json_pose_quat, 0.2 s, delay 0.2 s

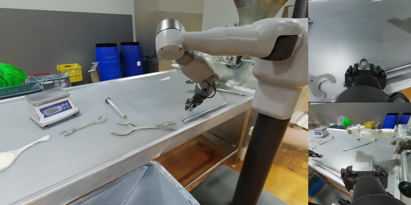R 294 -437 270, 74 34 -58, 41 -91 -1, 89. L 395 133 49, 54 -18 -82, -31 -95 0, 46. Camera -189 867 506, 72 -56 -41, -61 -79 -1
{"right": {"position": [0.294, -0.437, 0.270], "rotation": [0.102, -0.870, -0.186, -0.446], "gripper": 0.089}, "left": {"position": [0.395, 0.133, 0.049], "rotation": [0.049, 0.942, -0.148, 0.296], "gripper": 0.046}}

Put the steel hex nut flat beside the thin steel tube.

{"left": {"position": [0.393, 0.131, 0.029], "rotation": [0.050, 0.942, -0.149, 0.297], "gripper": 0.000}}
